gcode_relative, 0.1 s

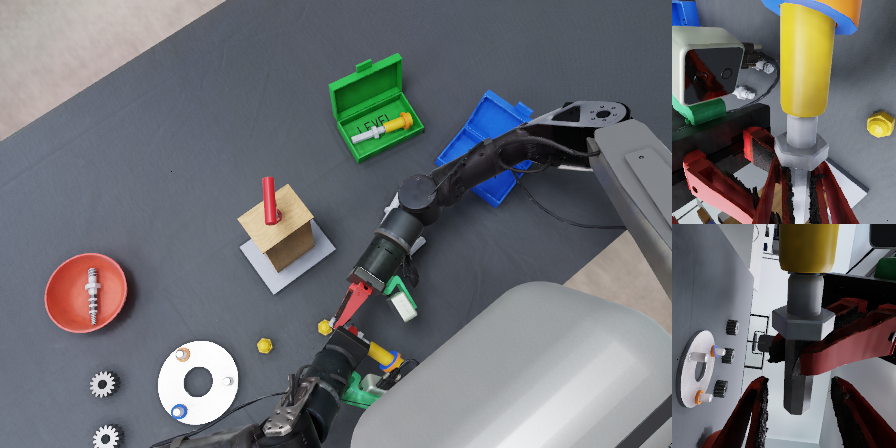R 276 15 153, -29 96 -3, -13 -1 99, 31. L 251 16 151, 26 -59 -76, -16 75 -64, 14. Camera 222 61 919, 21 -17 -96, -63 -77 0

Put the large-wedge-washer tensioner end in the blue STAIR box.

T1 G91 G1 X0.6 Y-0.1 Z0.0 A0.3 B0.0 C0.3 S0.0
T2 G91 G1 X0.0 Y0.0 Z0.0 A0.0 B0.0 C0.0 S0.0
